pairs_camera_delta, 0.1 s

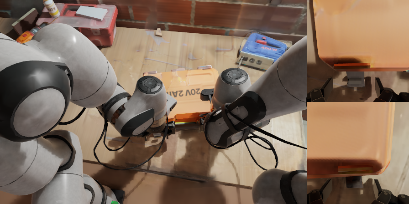R 242 115 959, 8 52 85, 99 -10 -3, 78. L 13 137 963, 7 52 85, 100 -9 -2, 78. Camera 915, -8 -52 -85

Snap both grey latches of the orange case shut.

R: position x=+0 y=+0 z=+0 grip=+1 | L: position x=+0 y=+1 z=-2 rotation rx=-0.2 ry=+0.1 rz=-0.3 grip=-1
